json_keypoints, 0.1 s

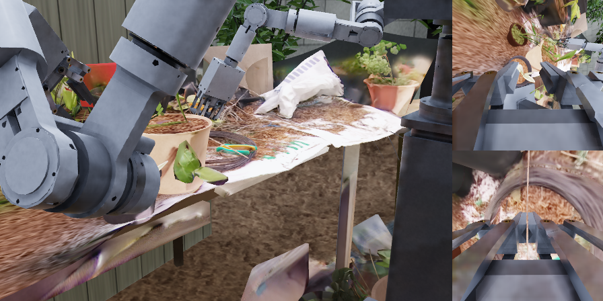R 645 -57 56, 38 28 -88, -16 -92 -36, 2. L 411 436 231, 36 -65 -67, -7 -73 68, 36. Camera -296 836 399, 65 -70 -30, -73 -68 0
{"right": {"points": [600.1, -90.1, 161.8, 647.1, -46.7, 59.7, 643.5, -67.1, 51.8]}, "left": {"points": [367.8, 514.3, 311.1, 409.3, 415.6, 250.0, 413.1, 456.5, 212.1]}}

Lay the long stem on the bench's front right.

{"right": {"points": [594.0, -98.8, 170.9, 643.0, -58.9, 68.4, 638.8, -77.1, 61.3]}, "left": {"points": [367.8, 515.6, 309.7, 408.9, 416.4, 248.9, 412.7, 458.6, 209.9]}}
